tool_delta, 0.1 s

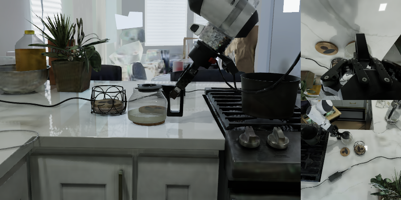R 72 205 1051, -56 82 7, -14 -1 -99, 27. Camera 295, 0 21 98, 100 -1 0

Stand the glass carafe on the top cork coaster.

R501500501501499500473
